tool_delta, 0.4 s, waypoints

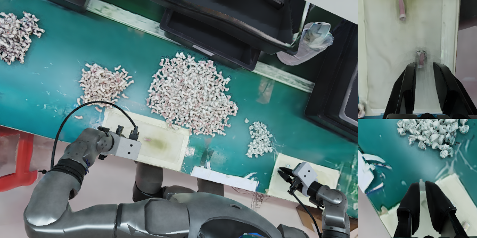R 491 689 -173, -39 86 33, 75 9 66, 8. L -24 716 -72, 38 92 -12, -29 -1 -96, 21. Camera 735, 20 98 0, 98 -20 0

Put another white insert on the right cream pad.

R454520482485503506494 L520490490503506498501
